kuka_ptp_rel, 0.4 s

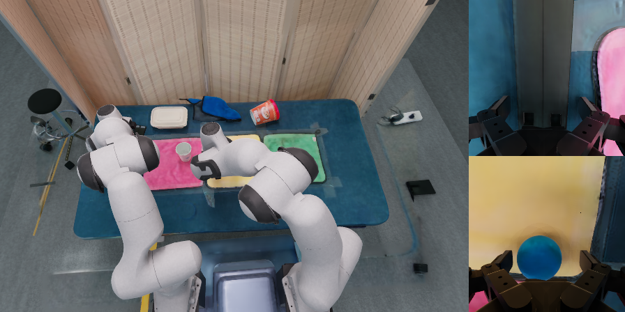R joints 52 31 -15 -116 11 146 68, 483 102 51, 2 -3 -100, -99 -12 -1, 85. L joints 19 43 7 -99 -8 142 -8, 599 532 12, 0 0 -100, -12 -99 0, 85. Camera -138 36 1228, 50 -1 -86, -1 -100 0

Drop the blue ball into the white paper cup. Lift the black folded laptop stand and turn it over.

R: PTP_REL {A1 -0.32, A2 0.54, A3 0.32, A4 0.32, A5 -0.26, A6 0.11, A7 -0.11}
R: GRIP(41.0)
L: PTP_REL {A1 0.03, A2 -0.02, A3 -0.03, A4 0.01, A5 0.04, A6 0.01, A7 0.25}
L: GRIP(42.3)
